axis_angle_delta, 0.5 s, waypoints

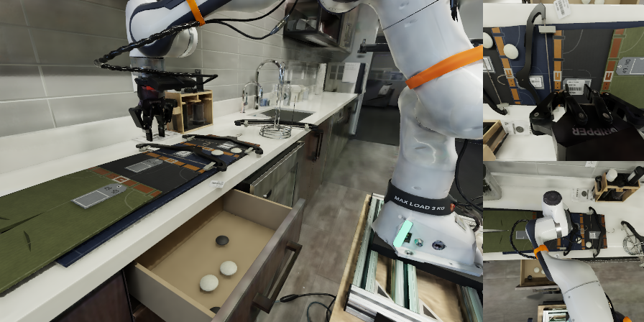R 674 217 320, 1 -1 -100, -4 100 -1, 42. Camera 80 649 523, 50 -78 -37, -83 -55 3

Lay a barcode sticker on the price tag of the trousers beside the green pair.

position: 3.2 3.4 0.6; rotation: 0.23 0.77 -0.59 1.3; gripper: 3.2
